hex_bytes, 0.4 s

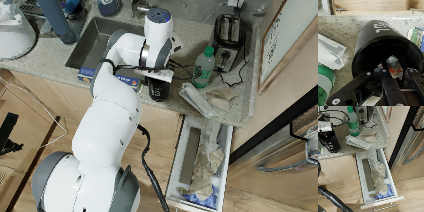R -4 768 528, -1 100 9, -96 -3 28, 20. Camera 942, 0 90 44, 100 0 0

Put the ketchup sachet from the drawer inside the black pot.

8157F595180B847802FEE
